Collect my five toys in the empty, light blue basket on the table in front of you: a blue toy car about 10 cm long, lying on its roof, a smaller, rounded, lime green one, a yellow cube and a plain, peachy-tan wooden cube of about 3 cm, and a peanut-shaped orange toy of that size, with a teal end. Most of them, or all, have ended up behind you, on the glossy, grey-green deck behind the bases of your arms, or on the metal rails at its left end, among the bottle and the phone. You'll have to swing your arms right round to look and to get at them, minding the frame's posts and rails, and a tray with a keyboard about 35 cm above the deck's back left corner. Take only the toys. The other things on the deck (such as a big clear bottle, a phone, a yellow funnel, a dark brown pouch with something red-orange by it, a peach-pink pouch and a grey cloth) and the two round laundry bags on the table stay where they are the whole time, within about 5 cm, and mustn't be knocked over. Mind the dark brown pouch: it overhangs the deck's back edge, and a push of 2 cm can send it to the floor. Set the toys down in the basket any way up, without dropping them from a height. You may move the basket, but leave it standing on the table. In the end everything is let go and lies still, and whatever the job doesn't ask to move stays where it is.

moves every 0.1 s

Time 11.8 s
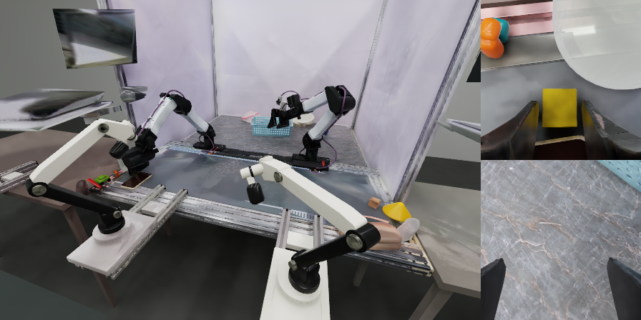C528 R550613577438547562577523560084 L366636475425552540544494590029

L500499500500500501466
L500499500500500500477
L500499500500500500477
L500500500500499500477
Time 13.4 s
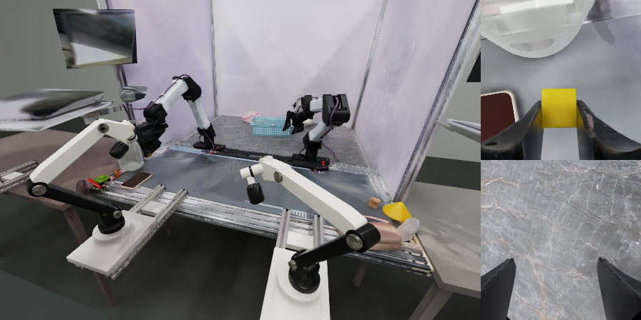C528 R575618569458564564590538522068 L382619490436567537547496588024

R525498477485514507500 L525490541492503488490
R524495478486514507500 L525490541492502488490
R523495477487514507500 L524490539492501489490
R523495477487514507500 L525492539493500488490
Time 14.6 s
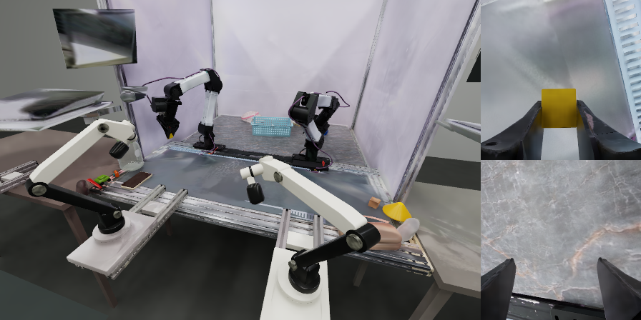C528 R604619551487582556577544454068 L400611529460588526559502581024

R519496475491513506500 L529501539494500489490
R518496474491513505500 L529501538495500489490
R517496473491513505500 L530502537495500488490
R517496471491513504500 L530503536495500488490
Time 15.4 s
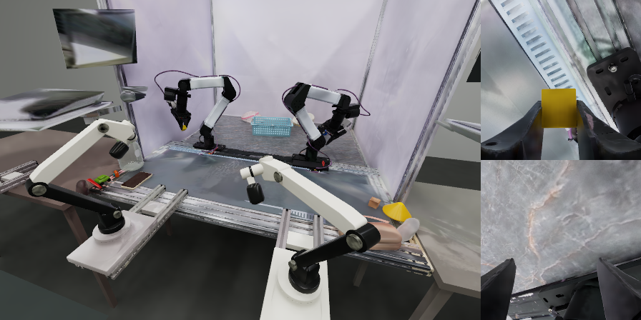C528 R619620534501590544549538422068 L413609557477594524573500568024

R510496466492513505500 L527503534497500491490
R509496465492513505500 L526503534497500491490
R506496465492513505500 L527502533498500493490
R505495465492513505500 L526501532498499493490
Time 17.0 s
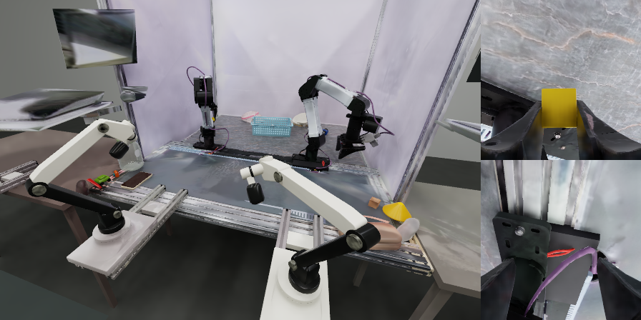C528 R624621490510598514479516403068 L453608595506597525593486533024

R495497462494513502500 L528490542512496505490
R496496462493513502500 L530490542512496505490
R496496461493513502500 L531489542513495505490
R495496461494514502500 L533489542514494505490
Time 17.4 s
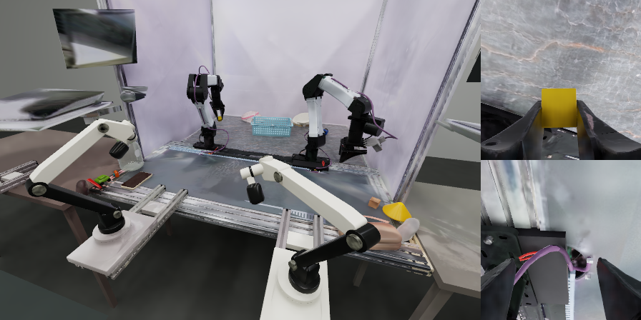C528 R623621479510599507465510407068 L465608602504596527596488526024

R493498462495515503500 L534490542515494505490
R492499462495516503500 L535490542516493506490
R490502464496517503500 L536490542517493506490
R489503464496518503500 L537489541518493506490
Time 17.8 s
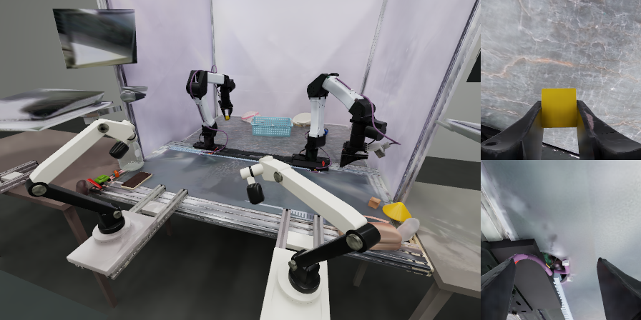C528 R620622468509600501451505413068 L477609608499595532597493523024

R489504464496518503500 L538489541519492505490
R489505463496517503500 L538489541520492505490
R491505463496517502500 L539489540520492505490
R492505462495516501500 L540489540521492505490
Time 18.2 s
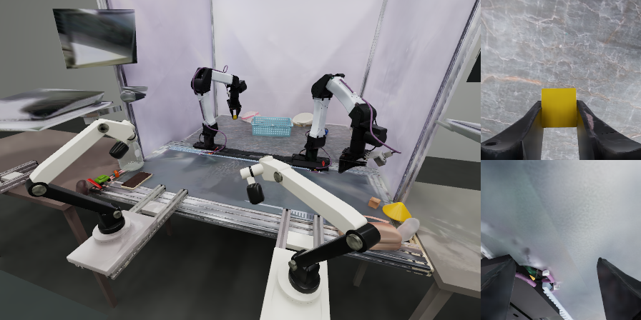C528 R616625458506600497437502422068 L490609614493591540598498521024

R495503461494515499500 L540489539521492505490
R499500460493514498500 L541489538522492505490
R504497459491512495500 L541489537522492504490
R508495459490510494500 L541490537522492504490
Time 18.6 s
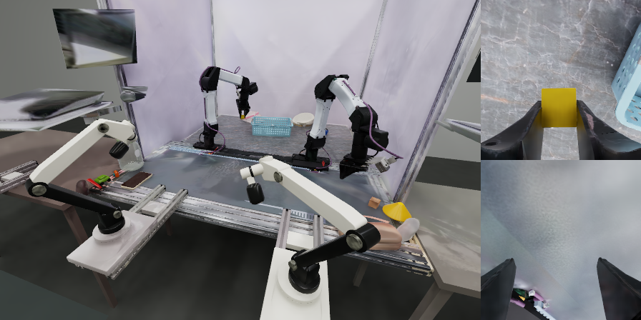C528 R615626447508599489428498431068 L503610620487586550598502521024

R511492460489508492500 L541490537523492503490
R514489460489507491500 L540489537523493503490
R518487461489505489500 L541489536524493503490
R521486461489504488500 L541488535524493503490
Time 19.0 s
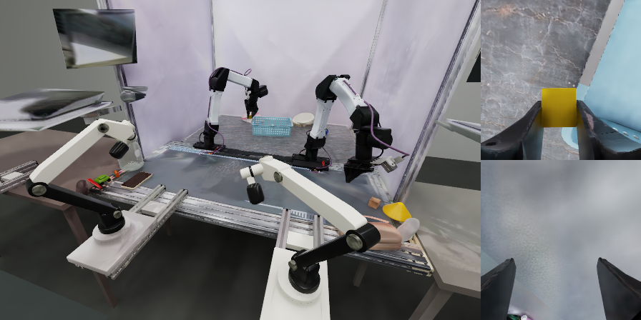C528 R618624436513597478424495435068 L516611626482578560597505522024

R523485463489502488500 L542489534524494502490
R524485463488502488500 L541490533524494502490
R524484463488501487500 L539491532524494502490
R525484463487500487500 L539491532524494501490
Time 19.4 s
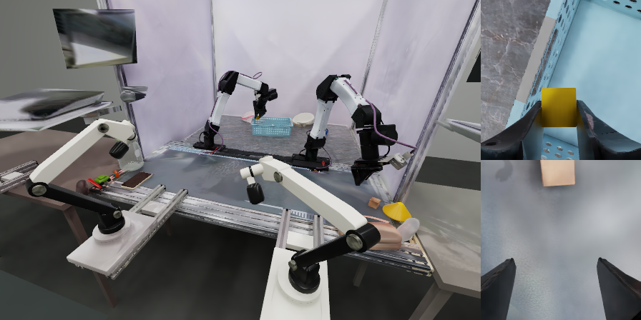C528 R623621427521592467423495436068 L530613632479569569597506523024

R520487471490500490500 L526489526521494500490
R519494474492500491500 L522490525520495498490
R517499478494500492500 L519490524519495496490
R517503478495500493500 L522489526519495494490
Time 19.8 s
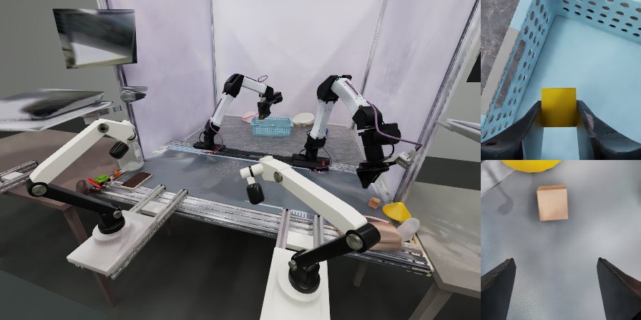C528 R627621421527588461423495436068 L536615636478562575597505525024

R515502482496500494500 L521489523517496494490
R512504488498500495500 L513493520514496497490
R510504493499500496500 L506493518512496498490
R509506496501500496500 L502493517511496499490
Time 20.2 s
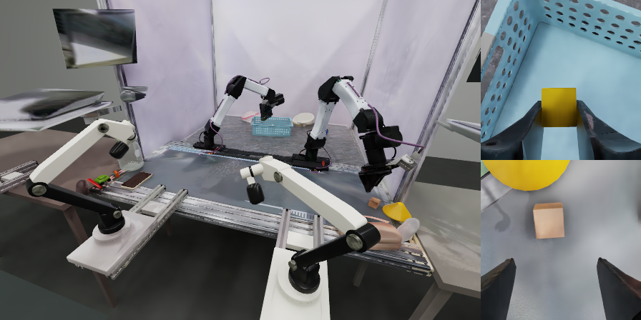C528 R628622418528587459423495436068 L540617638478559578597502525024

R508508499502500497500 L500494517510496500490
R507511501503500498500 L499496516510497501490
R507511503503500498500 L498498515509497502490
R507512503503500498500 L497499515509497502490
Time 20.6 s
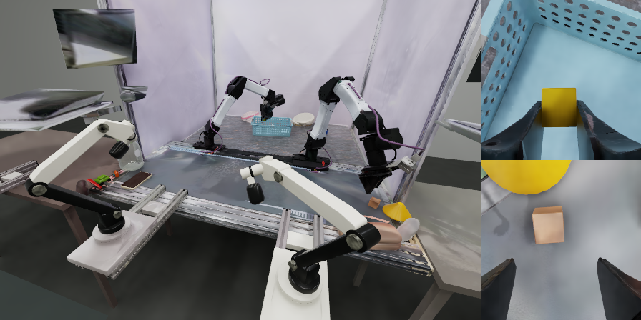C528 R628624418528587459423496437068 L540619639479558578597502525024

R507511504503500498500 L496498514509497502490
R507509504503500498500 L495497513509497502490
R507507504503500498500 L494496512508497502490
R507506504502500498500 L493496512508497503490
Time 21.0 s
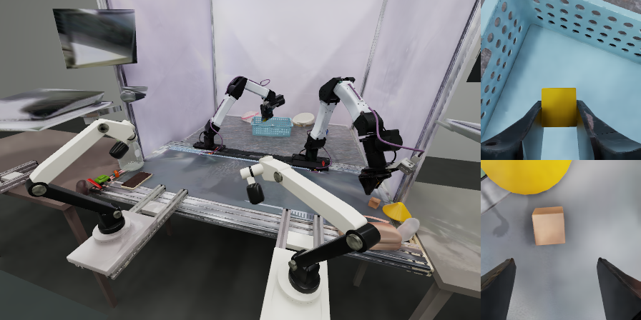C528 R628625418528587460422496437068 L541619639479558579597501525024

R507506504502500498500 L493495511508497503490
R507506504502499498500 L493496511508496503490
R506505503502499498500 L493496510507497502490
R505503502 L494497508505497502490
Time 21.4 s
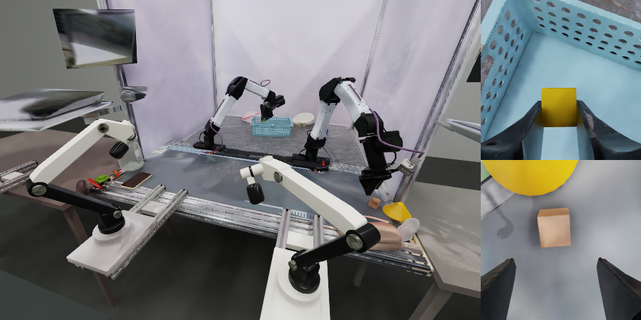C528 R629626418529587461423498437068 L540619641477554581597502526024

R503501501 L495497506504498501490
L497496505
L499498503
hold
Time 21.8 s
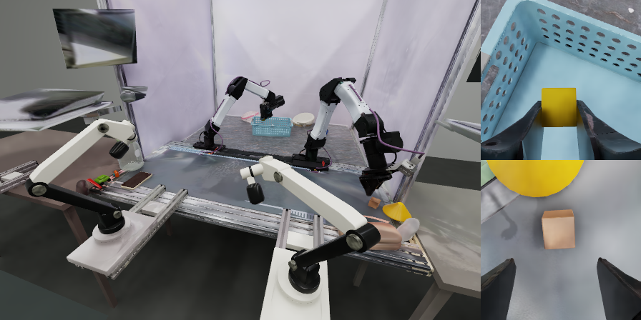C528 R630626419530587462423499437068 L539618642475551582596501528024

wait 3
R499503498500499500500 L504506502499501499490
R500507496499497500500 L508511506500501498490
R501513494498496500500 L513520511500502497490
R502517492498495500500 L516527515500503497490
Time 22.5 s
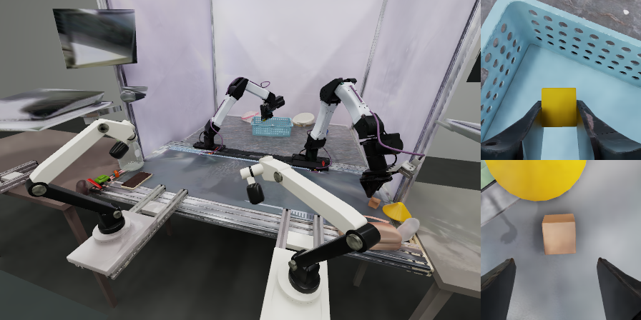C528 R631628418531587462423499436068 L541621644476550583596500527024

R501514493498495501500 L514523512500503497490
R501513493498496501500 L510522511499503498490
R502512494498497501500 L508519509499503498490
R502513495 L507519508498503498490
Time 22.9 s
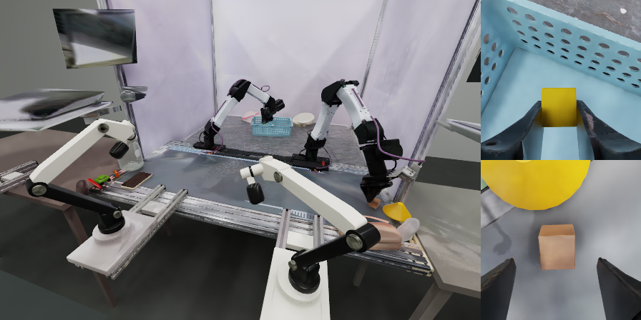C528 R631633417532587462425499434068 L542627648477549584596500526024

R502511497 L506517506498502499490
R501509498 L505516504497502499490
R501506498 L505514502497502499490
R501506497 L504512502497502498490
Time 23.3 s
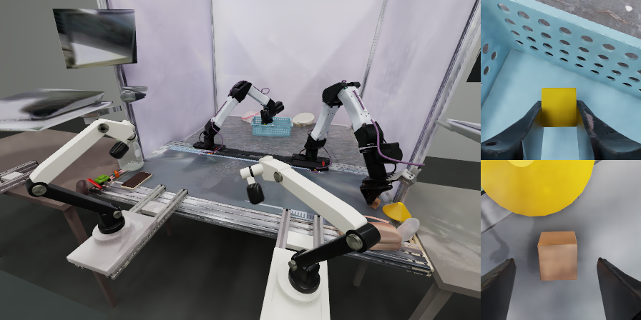C528 R632635416532587462425499434068 L542630650476549584596501526024

R501508498 L503512502497502498490
R500507499 L503512502497502499490
R500507499500499501500 L503513501496502499490
R500506499 L503514500496503499490
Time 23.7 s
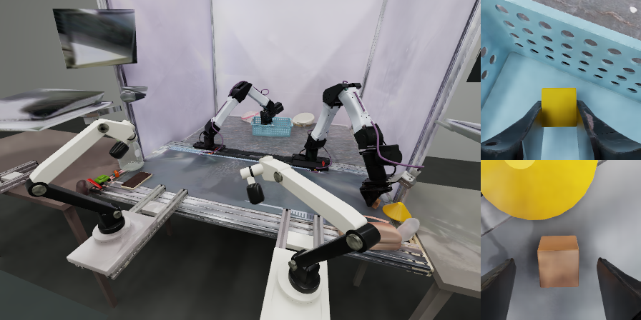C528 R632637416532587463425499434068 L541632651476549584596502527024

R500506499 L503512500496502499490
R500504499 L504509499496502498490
R500502500 L506507499497502498490
L507505498497502498490
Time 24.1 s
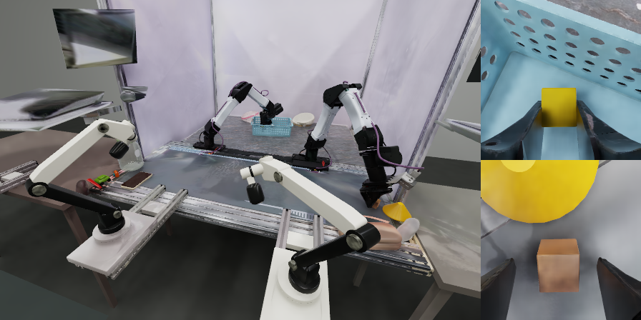C528 R632638416532587463425499434068 L540634651475549584596503527024

L507504498497502497490
L507504498497502497490
L506503498497502497490
L505501499498502498490
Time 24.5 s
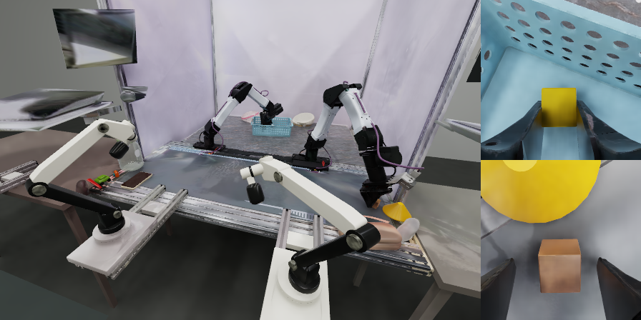C528 R632638416532587463425499433068 L541635651477551583597502525024

L504500500
L502499500
L501499501
L501498501
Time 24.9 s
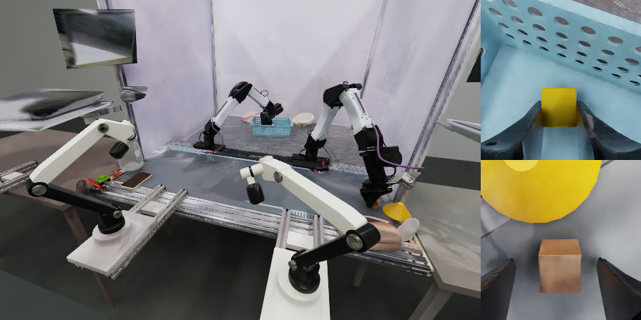C528 R632638416532587463426499433068 L542636651478553582597502524024

L500498501
L500498501
hold
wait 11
R500500500501500500460 L500499501501500500517
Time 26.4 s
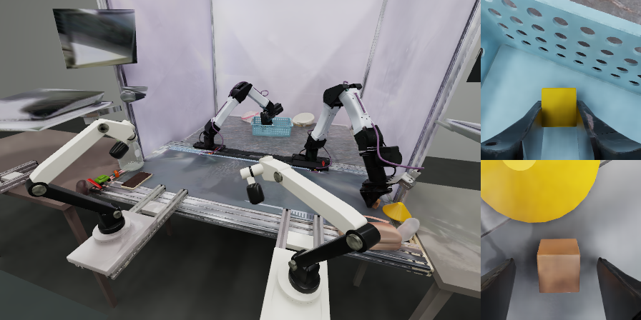C528 R632638416532587463426498433063 L542636651479552582597502524024

R500500500501500500460 L500499500501500500517
R500500500501500500460 L500499500501500500516
R500499499500500500469
R500498499500500500472
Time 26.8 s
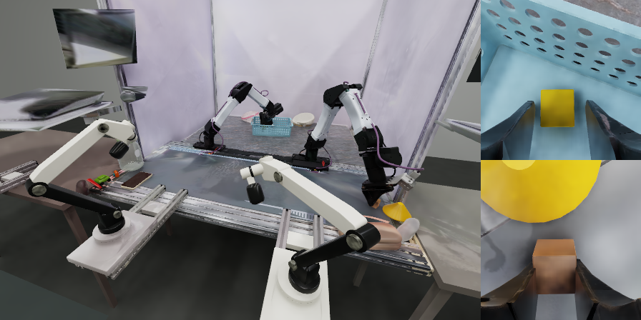C528 R632639416532587463426499433028 L542635651479552583597501524040

R500498499500500500472
R500498499500500500472
R499493501501500500490 L498495496500499501500
R498489504 L497491493499499502500
R493480510504501502490 L495480486498500503500
